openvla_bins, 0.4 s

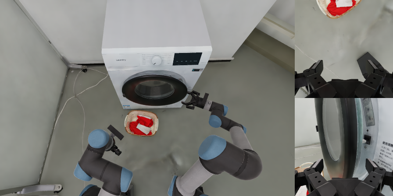R 281 -7 1126, -88 -33 34, 45 -81 37, 85. L -204 279 859, -2 41 91, 78 58 -24, 85. Camera 1468, 0 -41 -91

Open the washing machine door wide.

125 127 130 128 128 128 255 128 128 128 128 128 128 255
